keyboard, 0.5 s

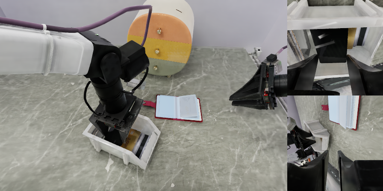R 266 374 326, -73 55 41, 57 82 -8, 19. L -63 435 246, 12 99 5, 91 -9 -40, 54. Camera 501, 2 75 66, 100 -3 0

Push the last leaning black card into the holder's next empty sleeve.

L> r1 w2 i1 x4
